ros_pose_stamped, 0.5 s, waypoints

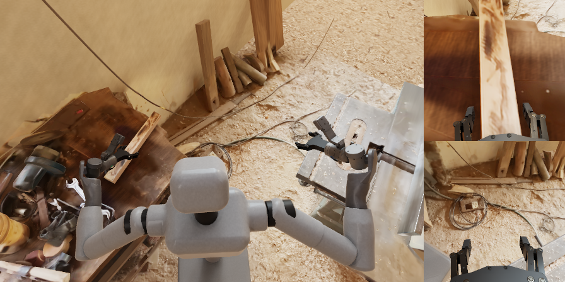R 337 -433 252, 69 35 -63, 53 -84 11, 72. L 440 399 49, 67 -37 -64, -51 -86 -3, 72. Camera -184 -20 1183, 50 -1 -87, -5 -100 -2
right_pose: {position: {x: 0.3370, y: -0.4334, z: 0.2519}, orientation: {x: -0.862, y: -0.271, z: -0.422, w: 0.071}}
right_gripper: {position: 0.0724}
left_pose: {position: {x: 0.4401, y: 0.3992, z: 0.0495}, orientation: {x: 0.872, y: -0.245, z: 0.412, w: 0.098}}
left_gripper: {position: 0.0724}

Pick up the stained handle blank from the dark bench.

right_pose: {position: {x: 0.3370, y: -0.4333, z: 0.2520}, orientation: {x: -0.862, y: -0.272, z: -0.422, w: 0.072}}
left_pose: {position: {x: 0.4394, y: 0.3993, z: 0.0496}, orientation: {x: 0.872, y: -0.246, z: 0.413, w: 0.099}}
left_gripper: {position: 0.0201}
